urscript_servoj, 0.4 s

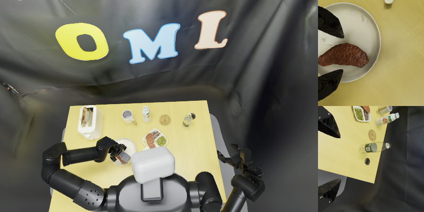R joints 31 -7 -60 -140 -2 44 79, 270 -442 247, 77 31 -56, 37 -93 -1, 92. L joints -89 64 -130 -125 -14 27 -52, 306 254 46, 0 -1 -100, -75 66 -1, 74. Camera -26 -30 1389, 47 -2 -88, -5 -100 -1
servoj([0.5356, -0.1183, -1.0535, -2.4420, -0.0328, 0.7648, 1.3701]) # right
rq_move(0) # right
servoj([-1.5604, 1.1218, -2.2725, -2.1892, -0.2368, 0.4703, -0.9151]) # left
rq_move(50) # left

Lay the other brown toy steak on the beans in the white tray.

servoj([-1.4989, 1.0692, -2.2767, -2.1305, -0.2350, 0.4946, -0.8570]) # left
rq_move(52) # left
